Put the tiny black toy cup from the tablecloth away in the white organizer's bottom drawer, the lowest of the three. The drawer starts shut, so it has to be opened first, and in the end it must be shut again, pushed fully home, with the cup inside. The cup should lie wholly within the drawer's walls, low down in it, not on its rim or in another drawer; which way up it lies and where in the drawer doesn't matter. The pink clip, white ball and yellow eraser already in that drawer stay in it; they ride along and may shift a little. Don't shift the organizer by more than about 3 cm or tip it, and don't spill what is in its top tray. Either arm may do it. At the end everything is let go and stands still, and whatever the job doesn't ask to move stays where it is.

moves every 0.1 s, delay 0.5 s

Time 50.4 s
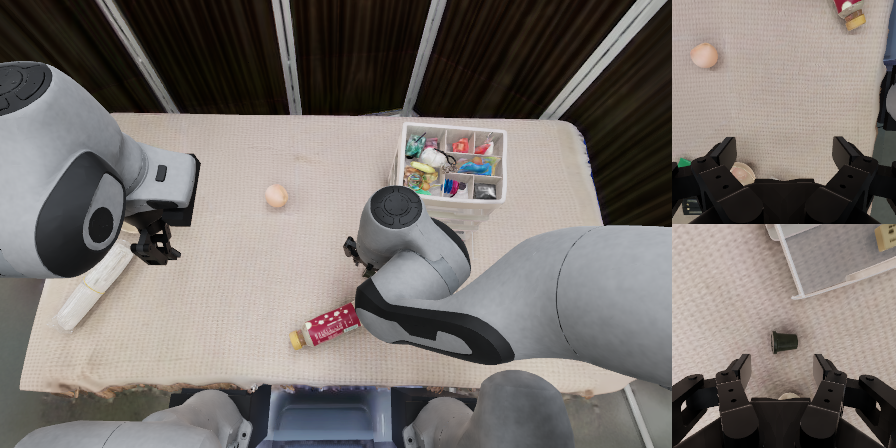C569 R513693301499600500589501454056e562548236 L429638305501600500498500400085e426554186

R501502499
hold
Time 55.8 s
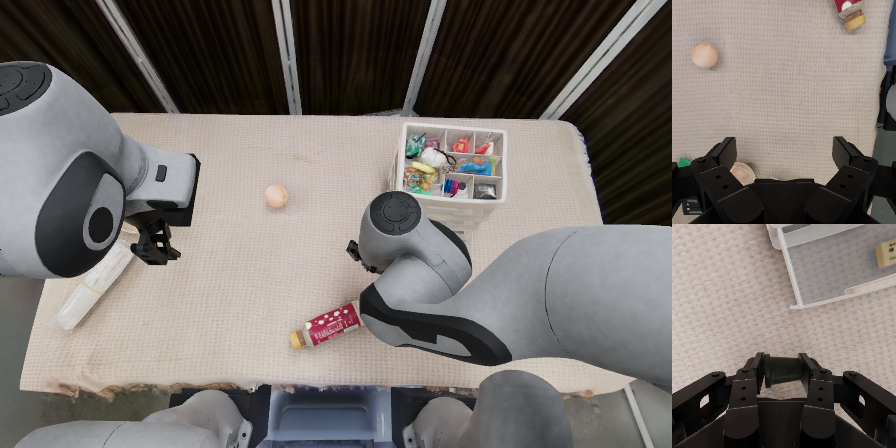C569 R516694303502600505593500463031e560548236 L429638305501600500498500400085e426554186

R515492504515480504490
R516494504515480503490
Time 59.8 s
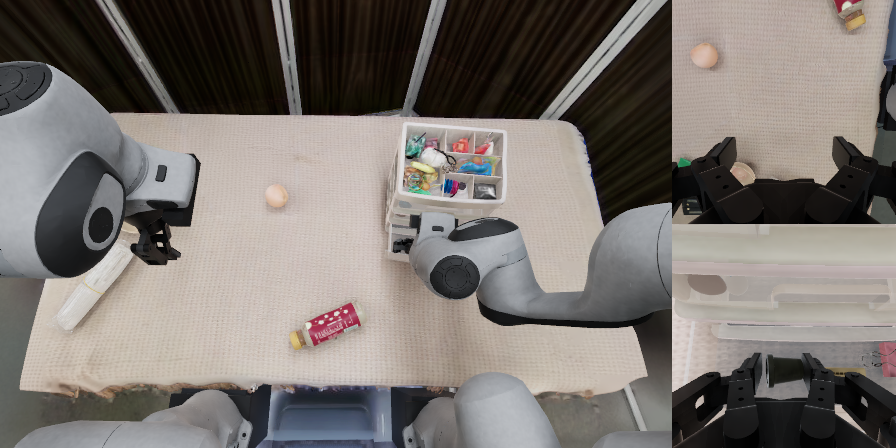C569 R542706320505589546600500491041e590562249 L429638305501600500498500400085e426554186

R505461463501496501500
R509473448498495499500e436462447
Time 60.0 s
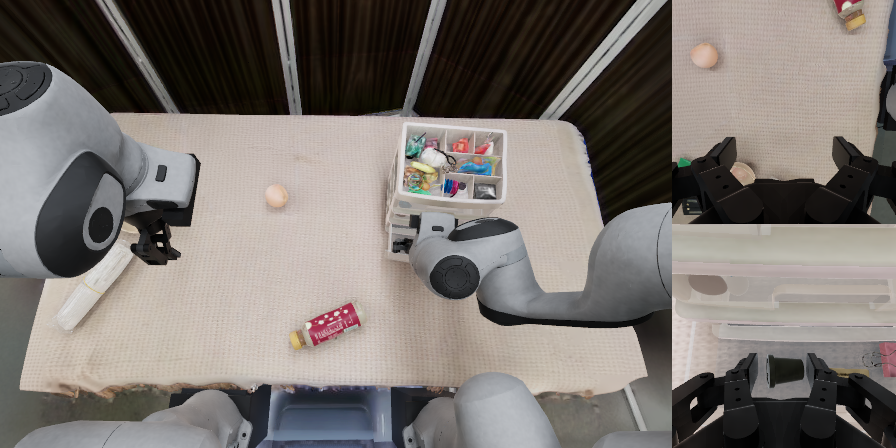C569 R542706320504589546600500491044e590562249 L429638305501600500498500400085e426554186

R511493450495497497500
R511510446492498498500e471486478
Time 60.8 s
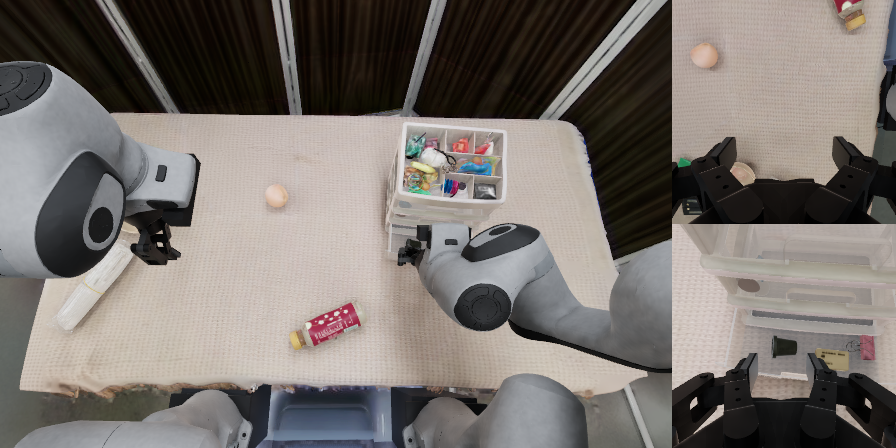C569 R541691310498586550600502499044e575550230 L429638305501600500498500400085e426554186

R509511519505506499500
R507507527506505500500
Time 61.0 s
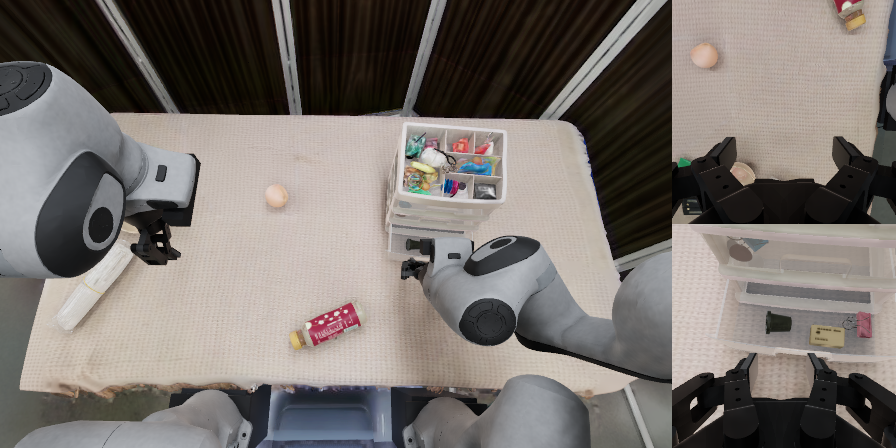C569 R542694305498588548600502500044e575550229 L429638305501600500498500400085e426554186

R504504534506503501500
R503503538506502502500
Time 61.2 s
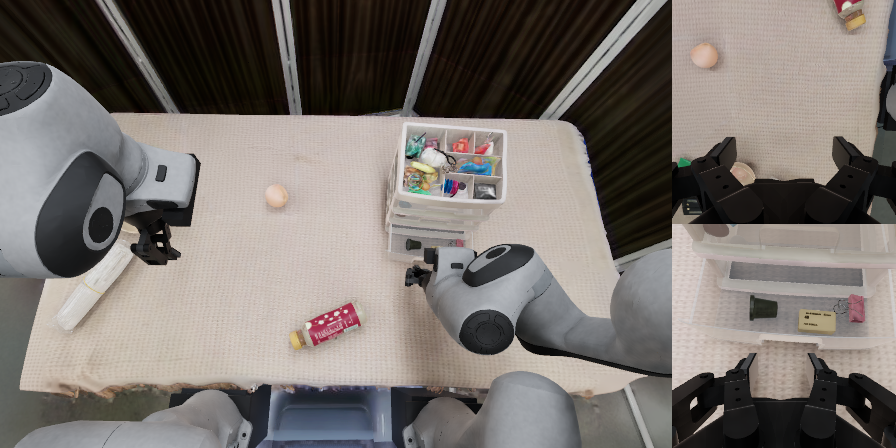C569 R546700302501588548600501496044e578551234 L429638305501600500498500400085e426554186

R502502539506501501500
R502502538506500501500
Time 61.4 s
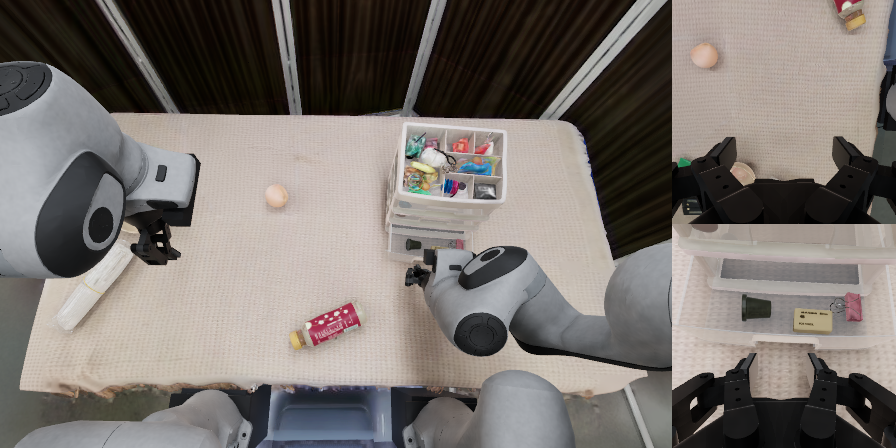C569 R548703303504586550600499494044e579552236 L429638305501600500498500400085e426554186

R501501531504499501500
R501500525
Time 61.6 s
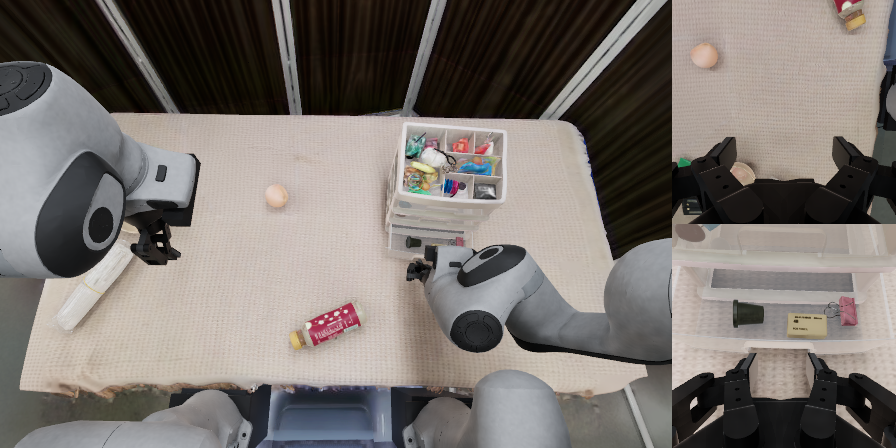C569 R549703307506585552600498491044e581554238 L429638305501600500498500400085e426554186

R500499520
R500499518
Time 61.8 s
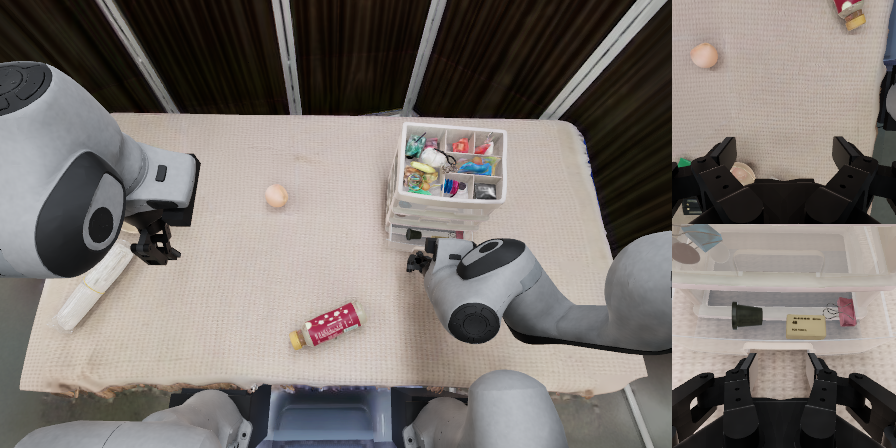C569 R550704313507583555599498490044e584556241 L429638305501600500498500400085e426554186

R500499513e507506504
R499500508e506505503
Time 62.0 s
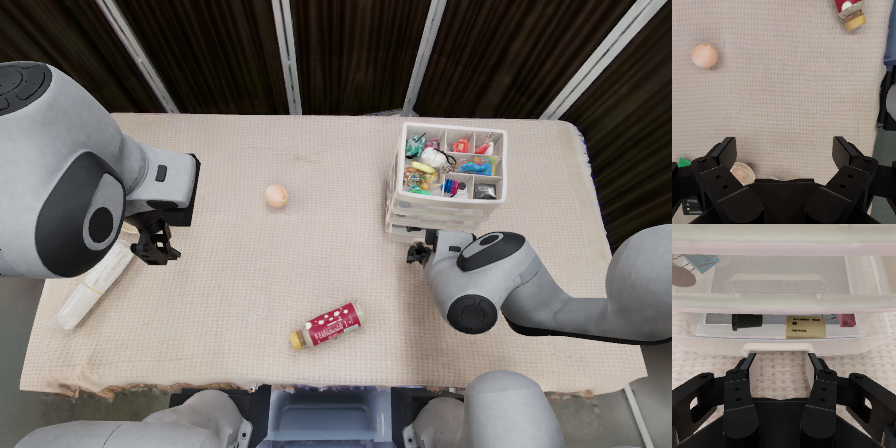C569 R550704318507582557599499490044e587558243 L429638305501600500498500400085e426554186

R499500505
R499500504
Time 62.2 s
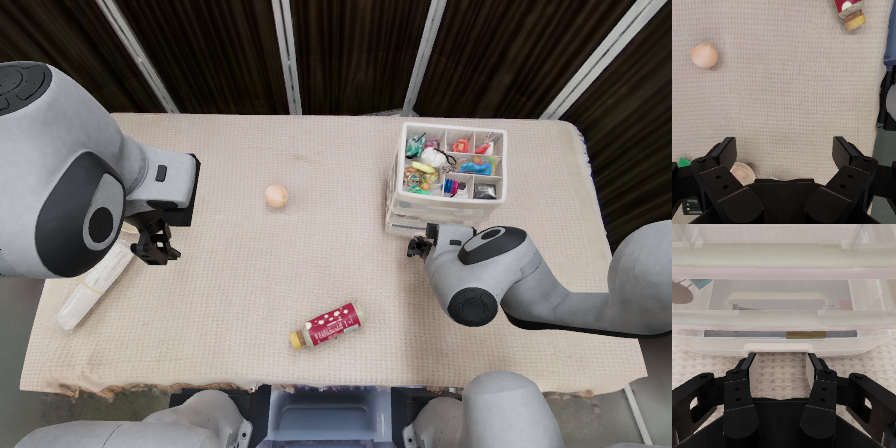C569 R550703321506581558599499490044e589559244 L429638305501600500498500400085e426554186

R500500504
R500500504
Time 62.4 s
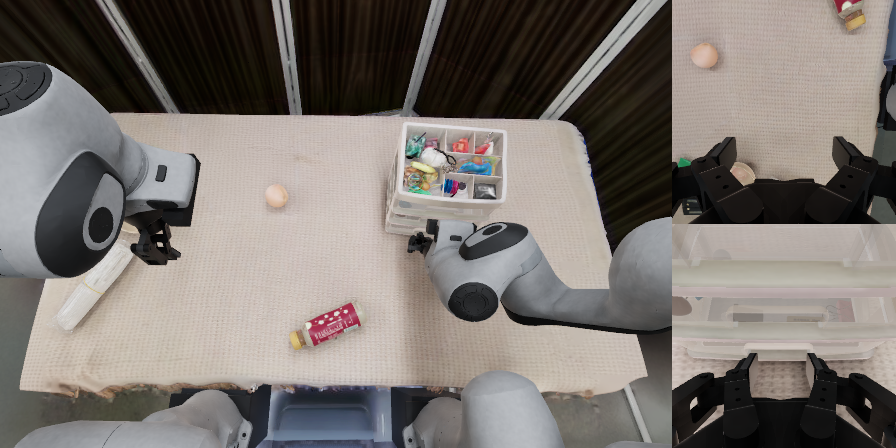C569 R551703323506580559600500490044e590560244 L429638305501600500498500400085e426554186

R499497498
R499494492
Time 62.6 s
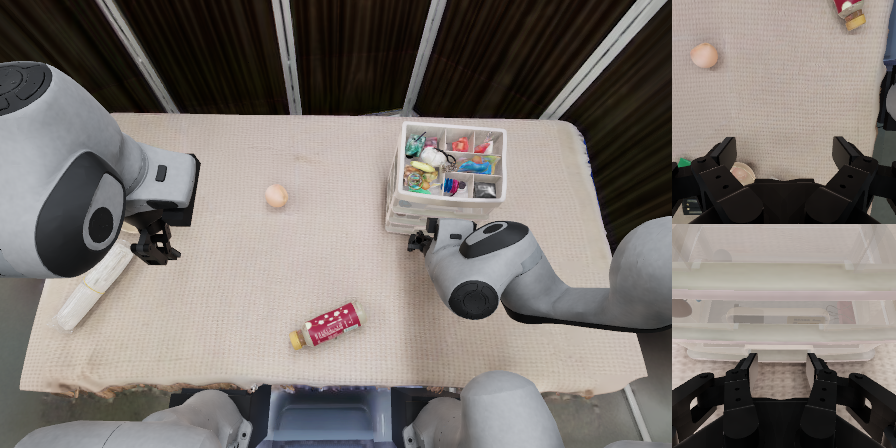C569 R551703324506580559600500491044e591561245 L429638305501600500498500400085e426554186

R498489482500500500540
R498486475500500500540
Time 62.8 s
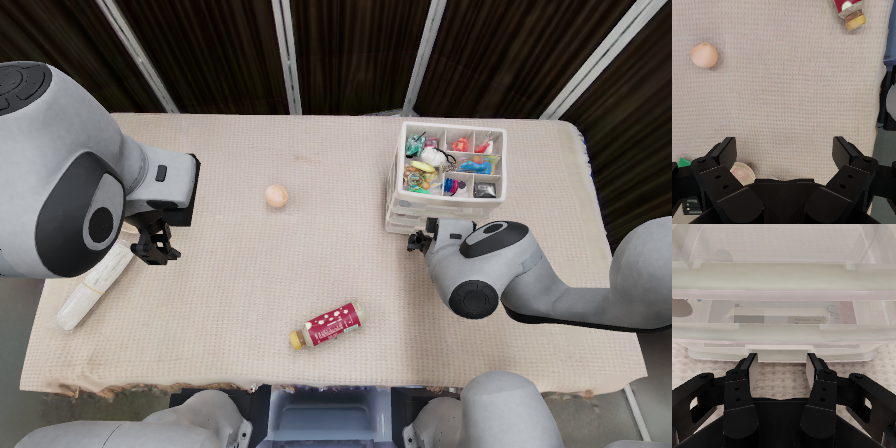C569 R551703324506580559600500491044e591561245 L429638305501600500498500400085e426554186

R500487472499501499538
R504492467498501499529
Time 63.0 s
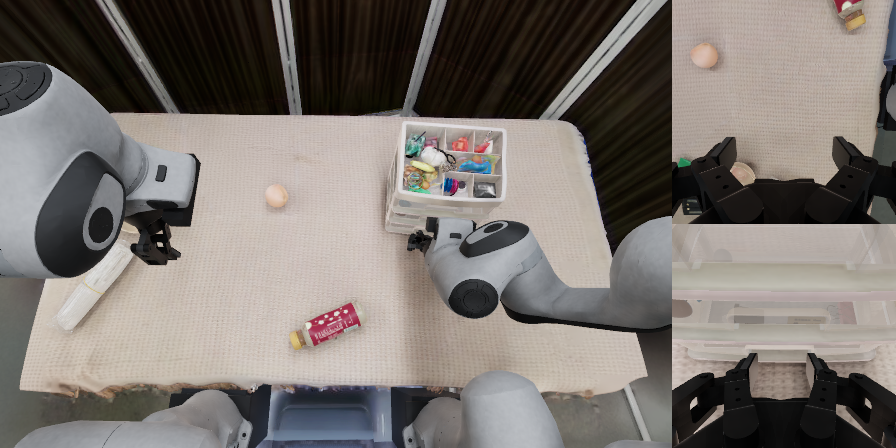C569 R551703324506581559600500491044e591561245 L429638305501600500498500400085e426554186

R505496466497502499521e471479479
R505498468497502499512
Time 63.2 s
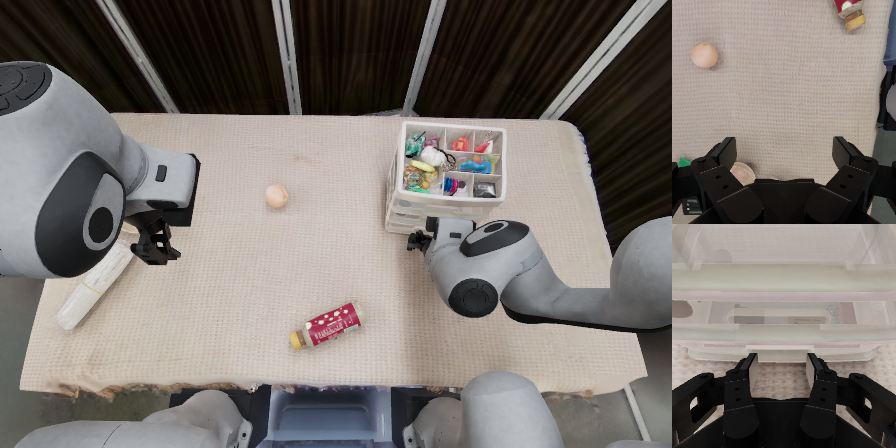C569 R550703324506581559600500491044e591561245 L429638305501600500498500400085e426554186

R505500470497502499500
R504501472497501499500
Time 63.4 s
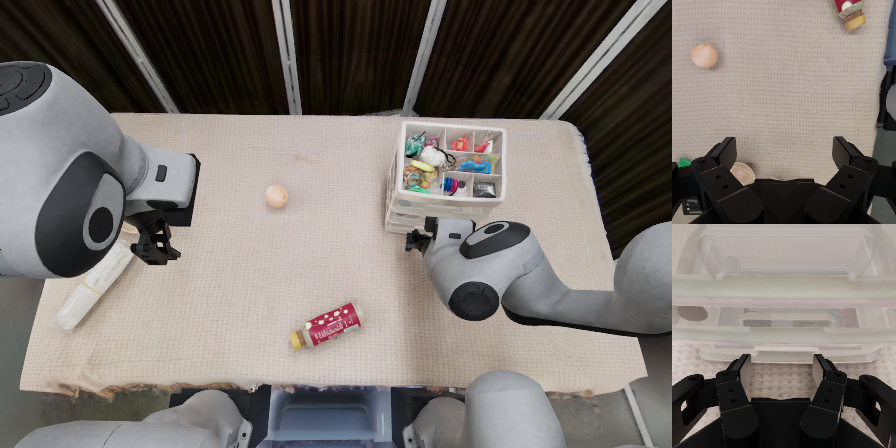C569 R549700324504580560600501492060e591560242 L429638305501600500498500400085e426554186

R504502473497501499500
R503503474496501500500
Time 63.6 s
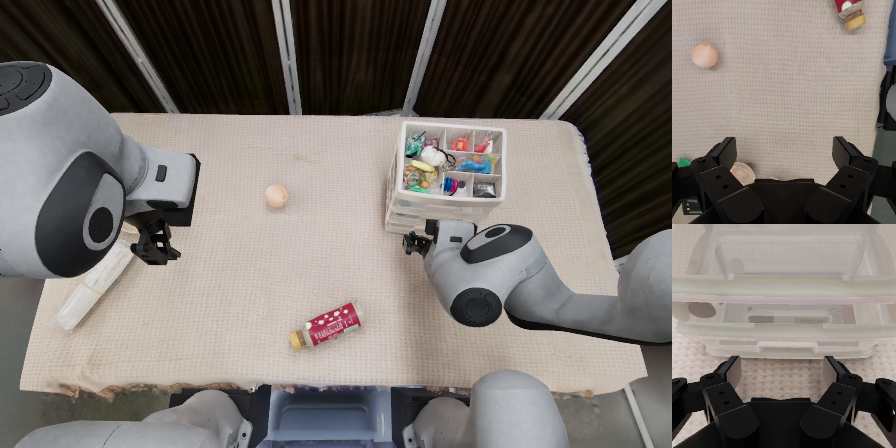C569 R548698322504579561600501492073e590558239 L429638305501600500498500400085e426554186

R503503474496502500500
R503505476496502500500
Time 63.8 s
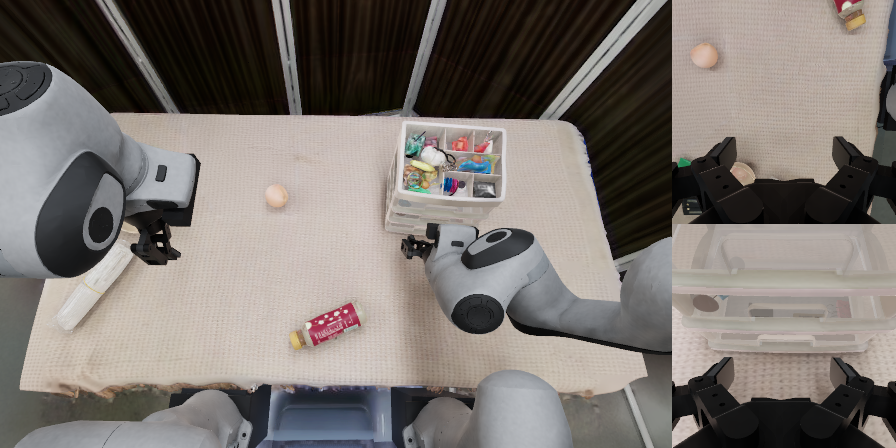C569 R548697319505579561600501492085e587556236 L429638305501600500498500400085e426554186

R503507478496502500500
R503508480496502500500
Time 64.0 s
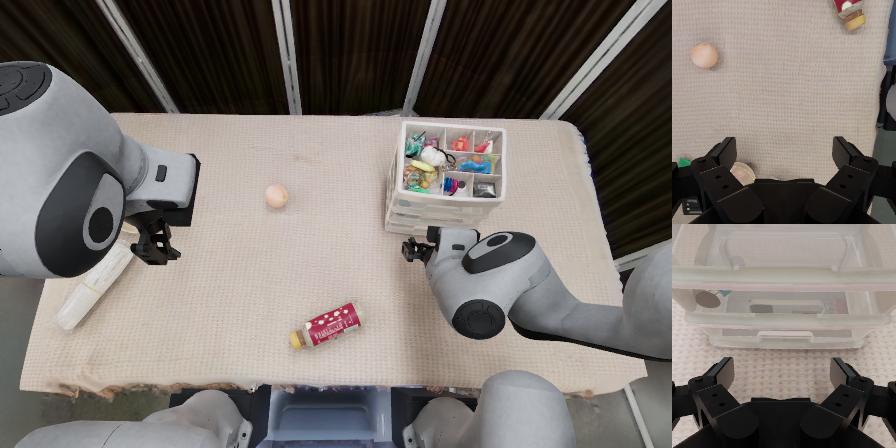C569 R548696317505579561600500492085e586555234 L429638305501600500498500400085e426554186

R502508482496502500500
R502508483496502500500
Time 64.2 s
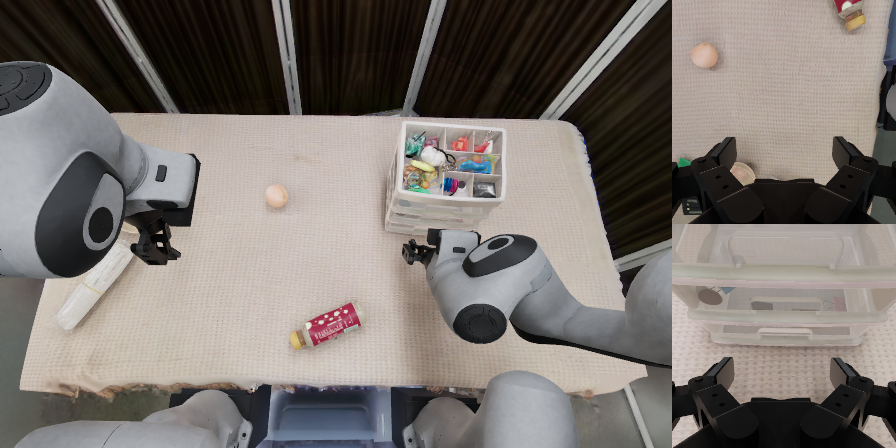C569 R548695316505579561600500492085e586554232 L429638305501600500498500400085e426554186

R503508483496502500500
R503508486497502500500
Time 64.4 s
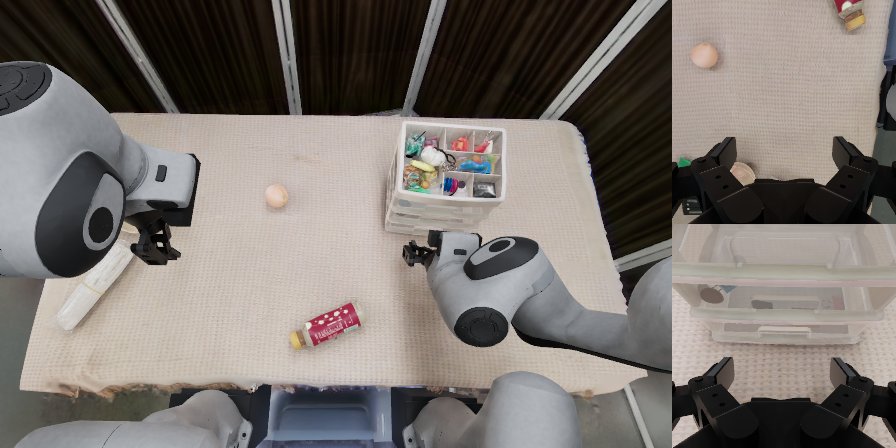C569 R548694315505579561600500492085e585554231 L429638305501600500498500400085e426554186

R503506490
R501503496
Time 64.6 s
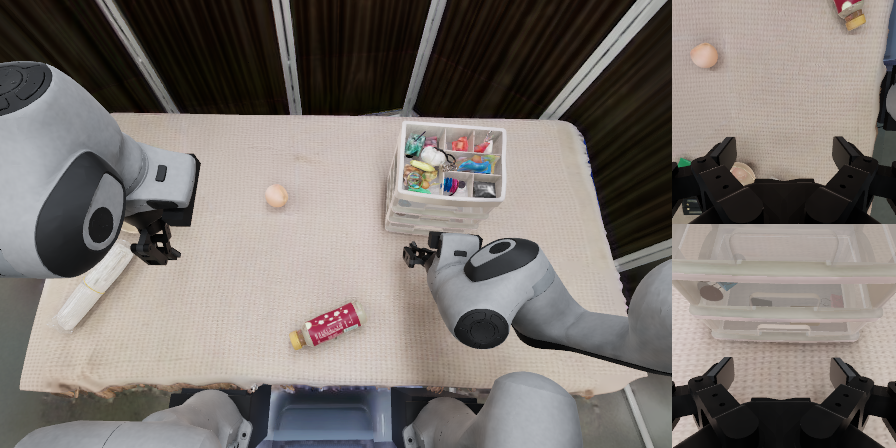C569 R549694315505579561600500492085e585553230 L429638305501600500498500400085e426554186

hold
R499499502
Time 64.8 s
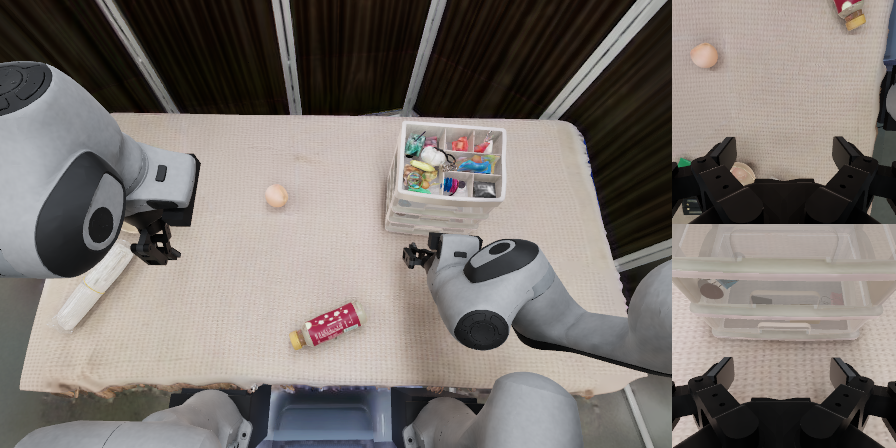C569 R548694314505579561600500492085e585553230 L429638305501600500498500400085e426554186

R499498502
R499498502
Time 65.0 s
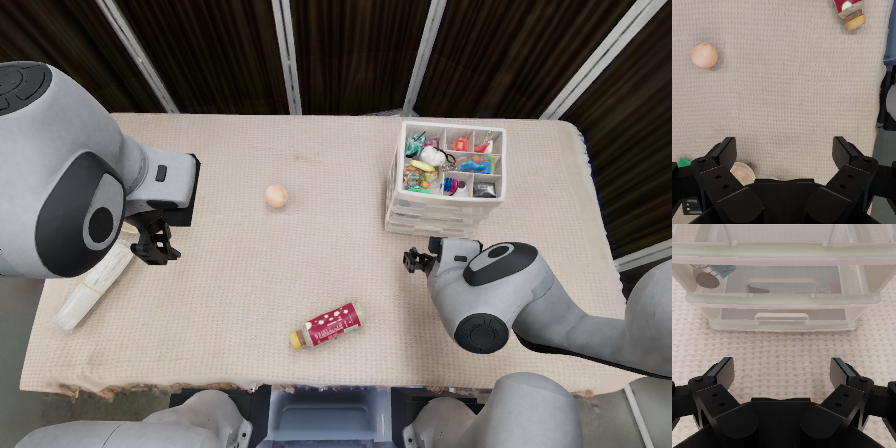C569 R549696311506580559600500490085e583552230 L429638305501600500498500400085e426554186

R499498502
R499498502
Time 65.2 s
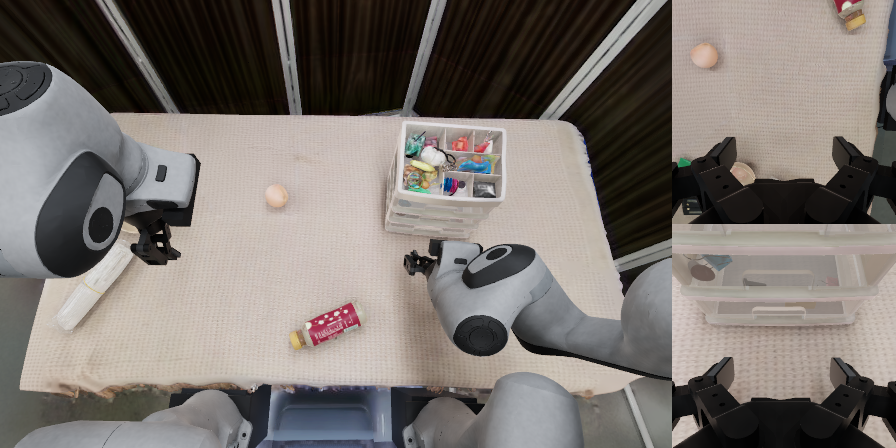C569 R549696310507581558599499490085e582552230 L429638305501600500498500400085e426554186

R499498502
R499498502
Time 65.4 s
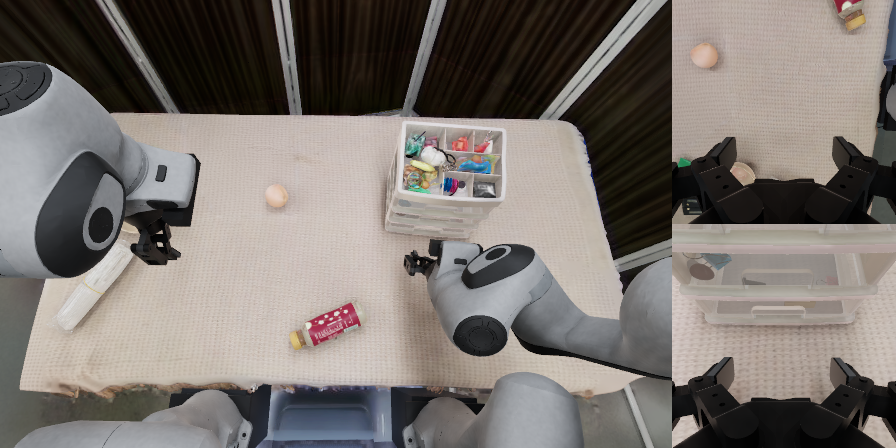C569 R549697310507581558599499490085e581552231 L429638305501600500498500400085e426554186

R499499502
R499499502
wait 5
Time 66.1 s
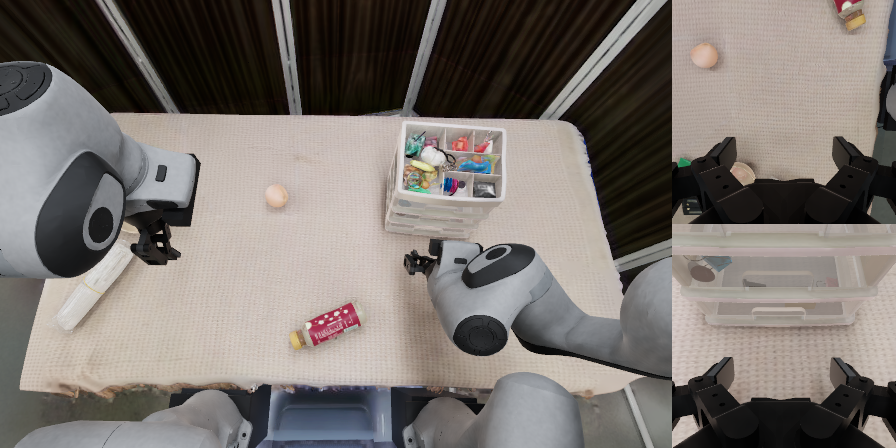C569 R549696310507581559599499489085e581552230 L429638305501600500498500400085e426554186

hold
hold
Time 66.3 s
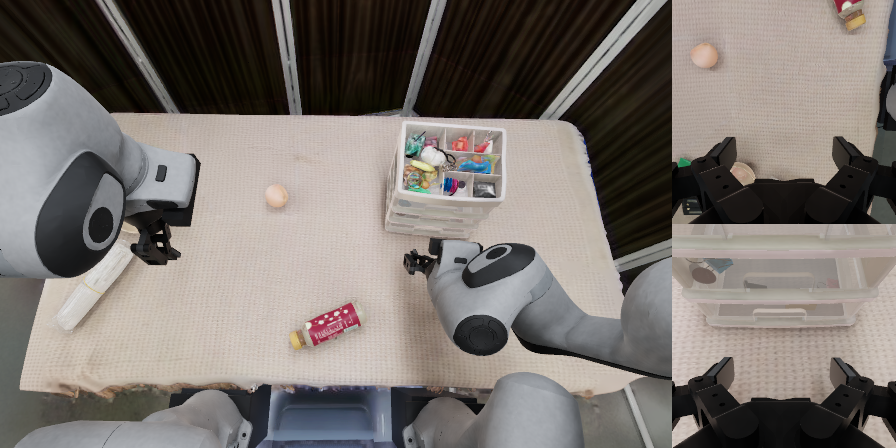C569 R549696310507581559599500490085e581552230 L429638305501600500498500400085e426554186

hold
hold
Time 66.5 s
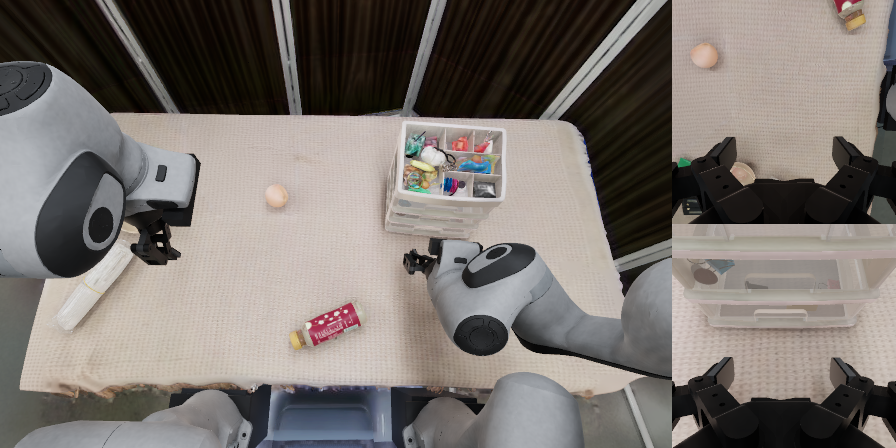C569 R549696311506581559599500490085e582552230 L429638305501600500498500400085e426554186

hold
hold
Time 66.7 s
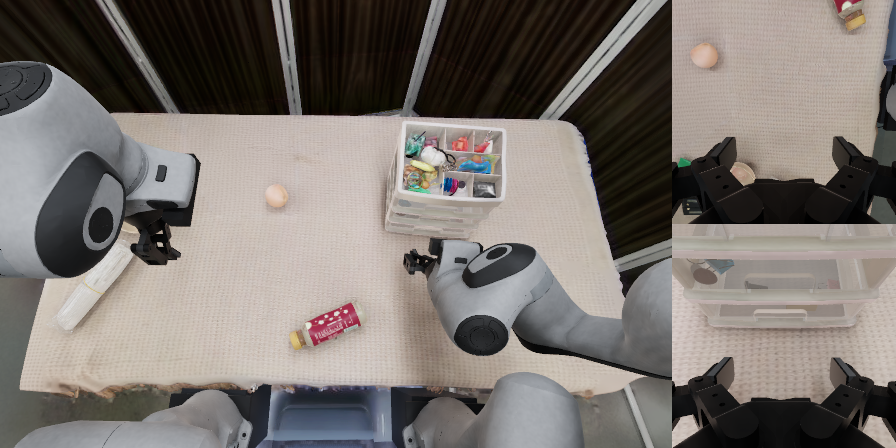C569 R549696310506581559599500490085e582552230 L429638305501600500498500400085e426554186

hold
hold
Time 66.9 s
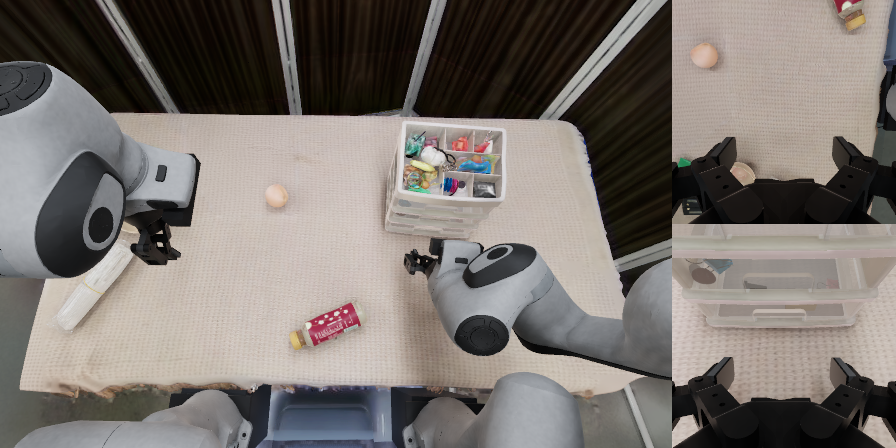C569 R549696310506581559599500490085e582552230 L429638305501600500498500400085e426554186

hold
hold
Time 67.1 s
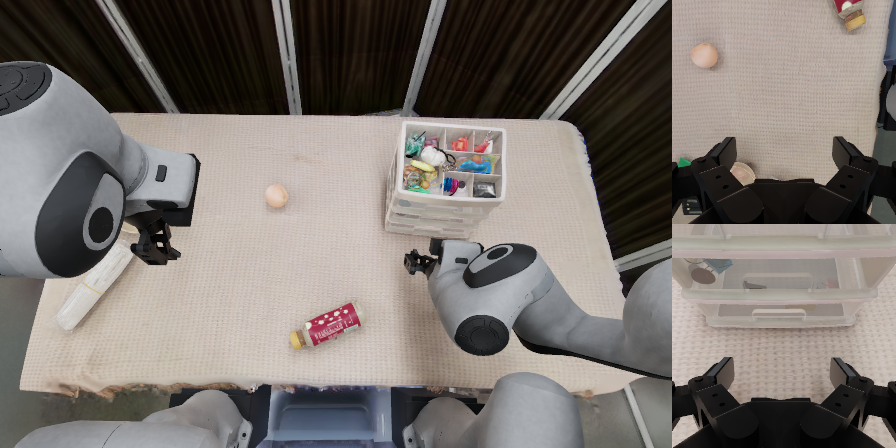C569 R549696310506581559599500490085e582552230 L429638305501600500498500400085e426554186

hold
hold
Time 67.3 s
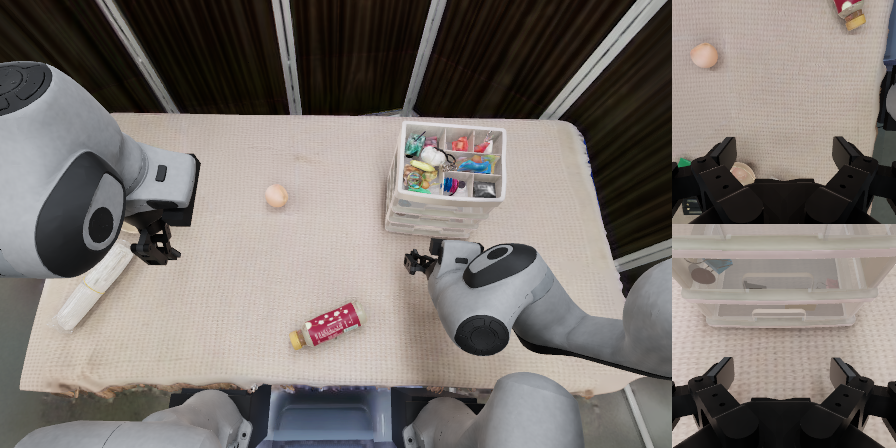C569 R549696310506581559599500490085e582552230 L429638305501600500498500400085e426554186

hold
hold
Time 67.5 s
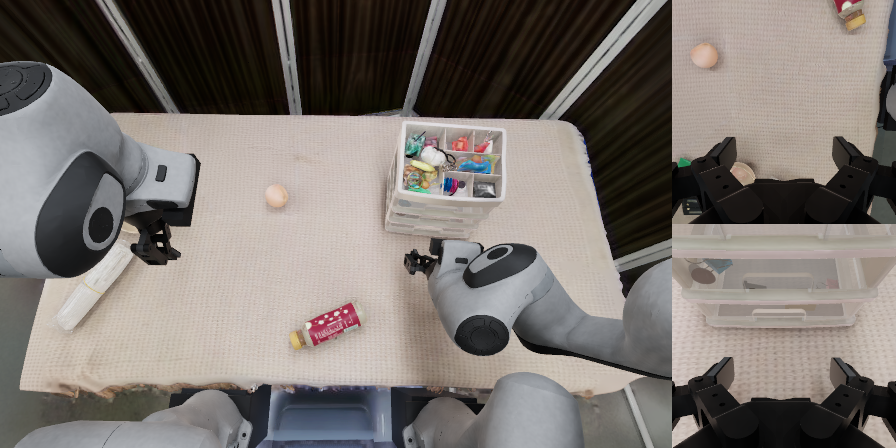C569 R549696310506581559599500490085e582552230 L429638305501600500498500400085e426554186

hold
hold
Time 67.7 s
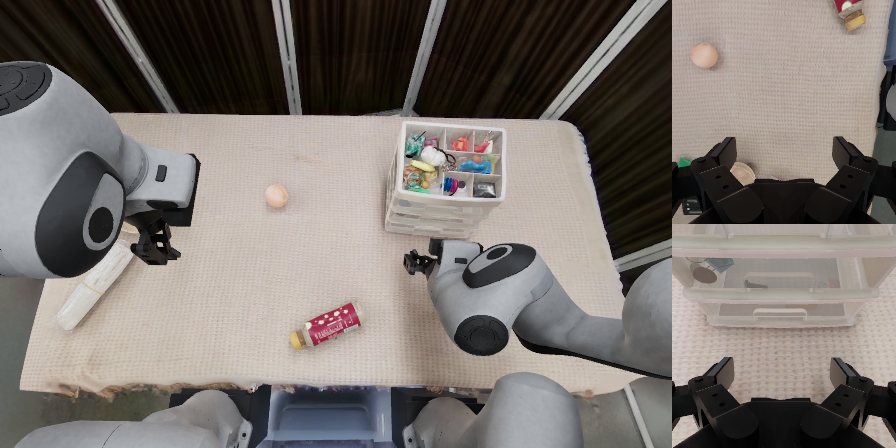C569 R549696310506581559600500490085e582552230 L429638305501600500498500400085e426554186

done
